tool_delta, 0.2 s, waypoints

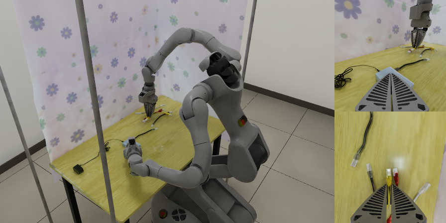R -121 1208 1717, -2 100 -3, -84 0 55, 8. L -221 1202 1416, -20 35 91, 98 0 21, 0. Camera 1241, 0 56 83, 100 0 0

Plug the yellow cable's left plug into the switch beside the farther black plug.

R514503450500500500492 L491501499500498500500
